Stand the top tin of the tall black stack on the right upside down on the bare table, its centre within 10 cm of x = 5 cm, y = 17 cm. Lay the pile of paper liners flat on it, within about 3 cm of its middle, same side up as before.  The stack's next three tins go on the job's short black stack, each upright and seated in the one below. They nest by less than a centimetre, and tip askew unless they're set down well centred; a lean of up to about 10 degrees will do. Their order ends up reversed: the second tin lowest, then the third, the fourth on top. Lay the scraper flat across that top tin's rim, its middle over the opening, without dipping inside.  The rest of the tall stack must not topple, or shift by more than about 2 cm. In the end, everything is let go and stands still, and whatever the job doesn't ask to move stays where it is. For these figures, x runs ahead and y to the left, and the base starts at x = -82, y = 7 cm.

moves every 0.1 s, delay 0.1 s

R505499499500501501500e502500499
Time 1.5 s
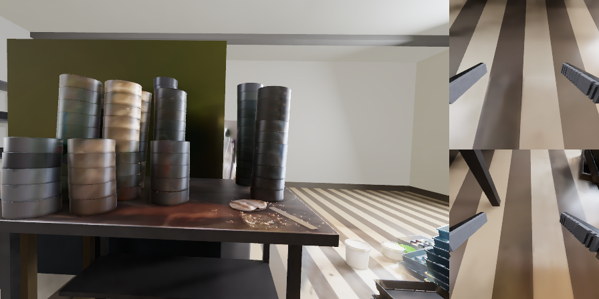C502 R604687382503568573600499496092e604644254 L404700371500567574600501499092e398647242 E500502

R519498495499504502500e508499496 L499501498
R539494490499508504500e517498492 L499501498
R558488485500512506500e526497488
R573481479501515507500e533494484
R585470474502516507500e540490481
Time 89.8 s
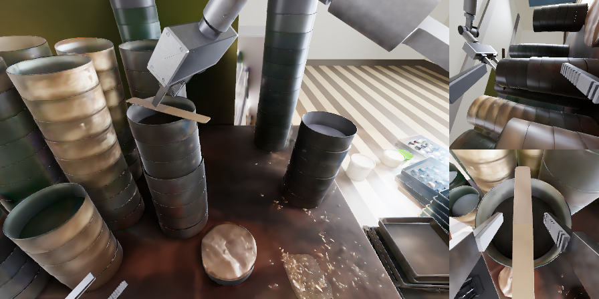C539 R469551358443577529549503587052e573515306 L450605289559471575518596523092e380598170 E496539

R551488487505511503505
R551492488505510503505
R547492489505509503500
R534494493503506503500
R521495496502504502500
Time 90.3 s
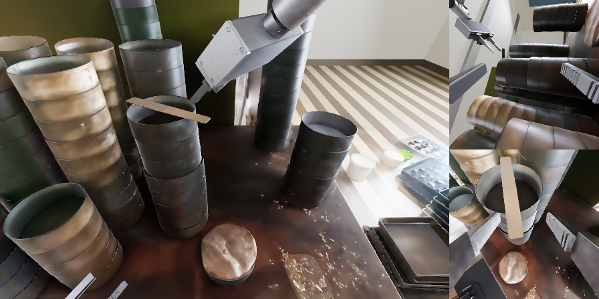C539 R490546351445572543562501579058e600506302 L450605289559471575518596523092e380598170 E496539

R509497498
R502498499
hold
hold
hold
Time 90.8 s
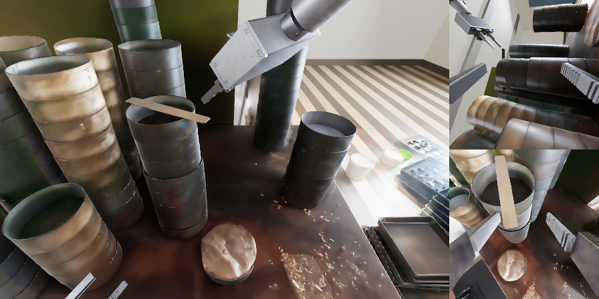C539 R496545349446570546564500576058e606505300 L450605289559471575518596523092e380598170 E496539

hold
hold
hold
hold
hold
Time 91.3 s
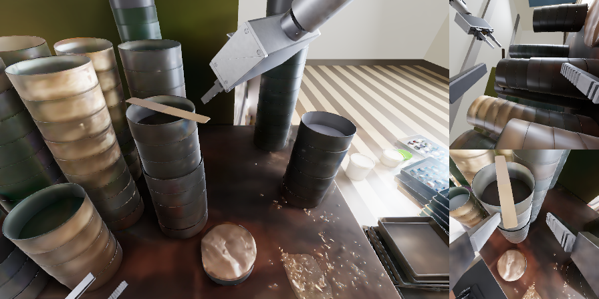C539 R496545349446570546564500576058e606505300 L450605289559471575518596523092e380598170 E496539

hold
hold
hold
hold
hold
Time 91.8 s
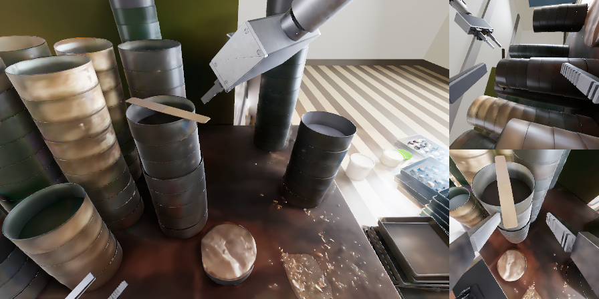C539 R496545349446570546564500576058e606505300 L450605289559471575518596523092e380598170 E496539

done
